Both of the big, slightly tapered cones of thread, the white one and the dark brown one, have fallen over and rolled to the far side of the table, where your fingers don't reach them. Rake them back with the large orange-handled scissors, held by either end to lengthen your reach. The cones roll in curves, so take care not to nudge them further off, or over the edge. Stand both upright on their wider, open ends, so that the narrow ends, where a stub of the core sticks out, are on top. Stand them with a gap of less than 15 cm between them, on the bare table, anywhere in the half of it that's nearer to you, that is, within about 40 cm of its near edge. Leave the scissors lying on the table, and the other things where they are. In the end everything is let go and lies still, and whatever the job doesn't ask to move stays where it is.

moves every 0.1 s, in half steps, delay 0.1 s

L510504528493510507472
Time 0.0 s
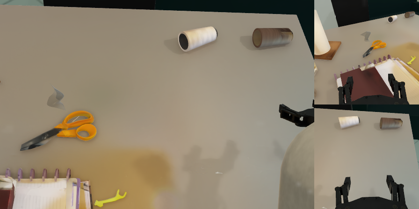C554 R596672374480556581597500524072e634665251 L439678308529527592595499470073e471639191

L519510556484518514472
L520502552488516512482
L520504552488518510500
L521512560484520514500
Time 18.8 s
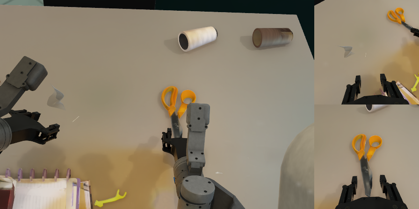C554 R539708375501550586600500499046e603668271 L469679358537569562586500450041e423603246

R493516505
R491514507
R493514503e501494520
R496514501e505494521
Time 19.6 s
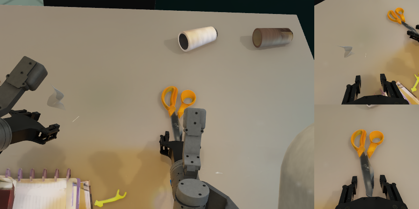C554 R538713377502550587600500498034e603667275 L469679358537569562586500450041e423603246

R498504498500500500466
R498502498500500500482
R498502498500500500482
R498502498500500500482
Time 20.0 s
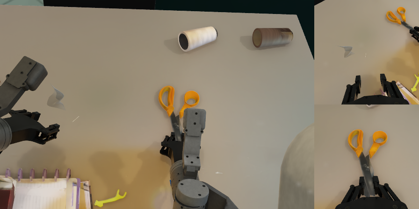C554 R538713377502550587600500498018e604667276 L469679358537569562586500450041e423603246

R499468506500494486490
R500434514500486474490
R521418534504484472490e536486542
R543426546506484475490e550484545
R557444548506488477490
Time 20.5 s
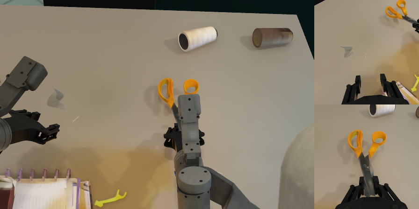C554 R542702381503550587598480509018e609665280 L469679358537569562586500450041e423603246

R557456546505490481490
R556464542503490482490
R558464542503492484490
R558460542505492485490
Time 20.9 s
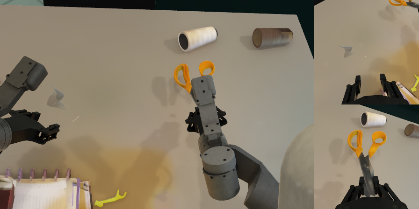C554 R553696388503549587593467516018e619662286 L469679358537569562586500450041e423603246

R558462542505492483490
R558462542503490482490
R556462542503490482490
R558462542505492483490e542474517
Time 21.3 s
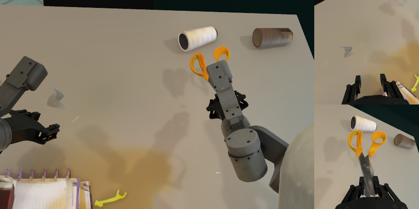C554 R565691396503548588587455522018e628657291 L469679358537569562586500450041e423603246

R556462540505490483490e542472517
R558462540503490482490
R558460542505492483490
R556460542505492483490
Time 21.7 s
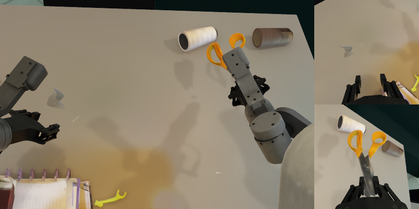C554 R576686403503547588579444527018e637650294 L469679358536569562586500450041e423603246

R558462540503490480490
R558462542505490481490
R560462542505492481490
R560464540503492480490
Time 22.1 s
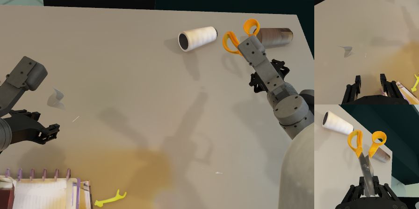C554 R587680411502545589568434532018e645642298 L469679358536569562586500450041e423603246

R560462540503492482490
R560462542505490483490
R560462542505490481490
R557466538503492482490
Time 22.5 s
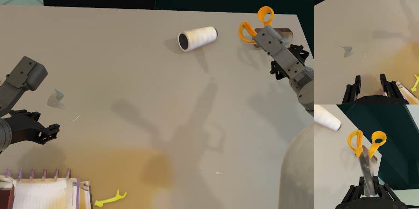C554 R598675418502544590557426536018e651633300 L469679358536569562586500450041e423603246

R534474526504496488490
R529478521504496490490
R525482518501494492490
R531478521501496492490
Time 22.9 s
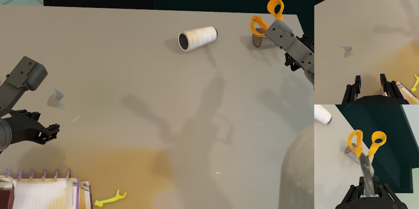C554 R605672422501544590550422537018e654628301 L469679358536569562586500450041e423603246

R523480518503498492490
R518484513503498494490
R515488510501498496490
R515486510503498496490
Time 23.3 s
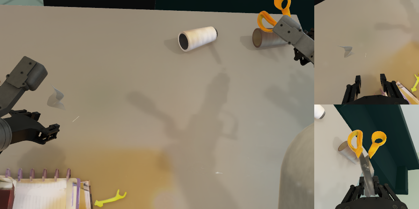C554 R609670425502544590546420538018e655625302 L469679358536569562586500450041e423603246

R513486510503498494490
R515488510
R513488510503498496490
R509490508501478456490
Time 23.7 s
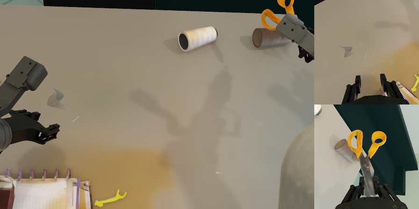C554 R611668426502543590543418538018e656621303 L469679358536569562586500450041e423603246

R504494503500460415490
R504490503500454403490
R501488504500454403490
R501488504500454401490
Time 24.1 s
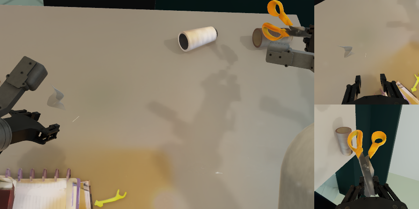C554 R612669426502543590472414542018e656611307 L469679358536569562586500450041e423603246

R497488504500454401490
R499490504500454403490e485448520
R499490504500454403490e483454516
R500494502500454403490
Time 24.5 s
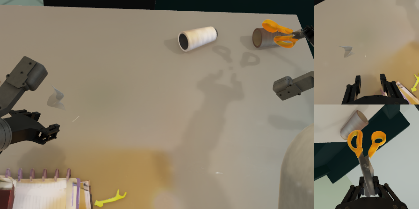C554 R612669426502543590411459521018e653599311 L469679358536569562586500450041e423603246

R498492502500454403490
R499490504499474443490
R499490504501492484490
R498494502
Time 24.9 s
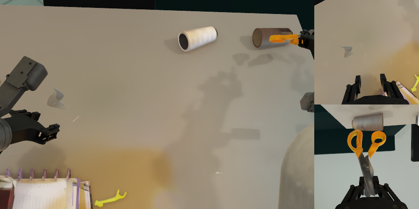C554 R612668427502543590400500502018e649593314 L469679358536569562586500450041e423603246

hold
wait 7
R499500530500498500490
R498500561500494500490
R498502575500492500490
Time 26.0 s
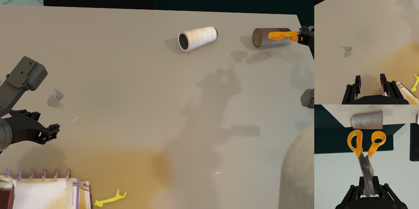C554 R611667432499542591400500499018e647594315 L469679358536569562586500450041e423603246

R500504549
R502504549500496500490
R496506562500492500490e462536520
R500502575500492500490e447544526
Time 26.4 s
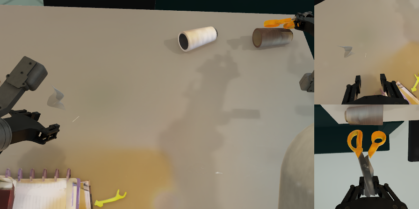C554 R610667444494542590400500493018e640598319 L469679358536569562586500450041e423603246

R500506549
R502514549500498500490
R497526558500494500490
R500522540
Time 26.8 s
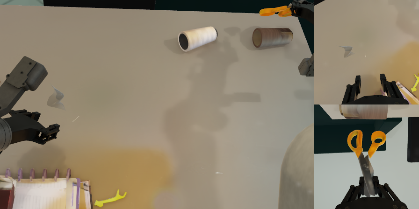C554 R610669456489542590401500488018e630606323 L469679358536569562586500450041e423603246

R504540513
R504560499
R500560478
R500546462496506499490
